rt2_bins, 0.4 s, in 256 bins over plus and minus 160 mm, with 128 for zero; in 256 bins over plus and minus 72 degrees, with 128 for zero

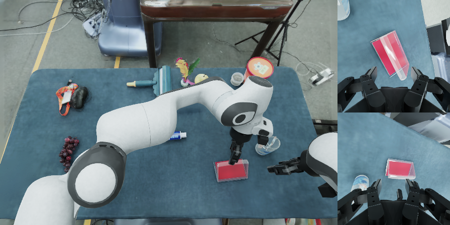R 329 -392 204, 5 32 -95, -29 91 29, 49. L 394 -282 101, -45 4 -89, -83 33 44, 68. Camera 239 -27 856, 41 -1 -91, -2 -100 0

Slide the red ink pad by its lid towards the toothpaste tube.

0 136 119 141 123 127 133 1 115 126 114 138 138 146 51
